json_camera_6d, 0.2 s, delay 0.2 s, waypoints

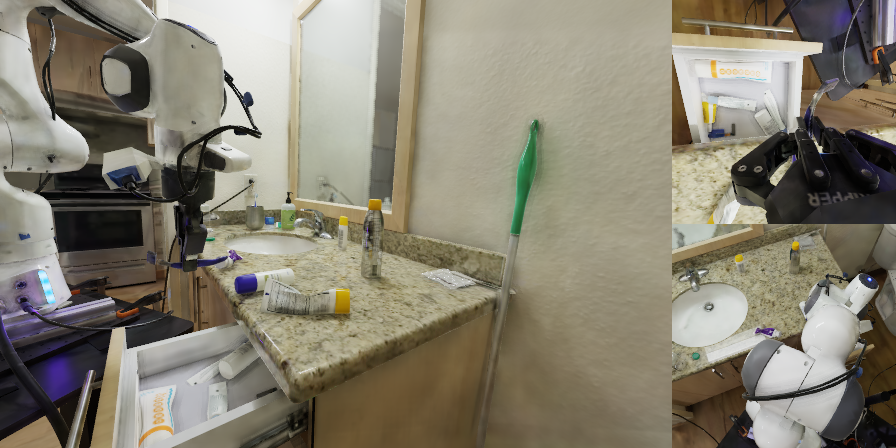R -253 64 467, -18 93 31, -58 -36 73, 13. Camera 229, 4 -99 -15
{"arm": {"position": [-0.253, 0.064, 0.467], "rotation": [-0.791, 0.051, -0.609, -0.583, -0.361, 0.728], "gripper": 0.013}}

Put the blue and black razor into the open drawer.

{"arm": {"position": [-0.257, 0.165, 0.471], "rotation": [-0.787, 0.061, -0.614, -0.586, -0.386, 0.713], "gripper": 0.000}}
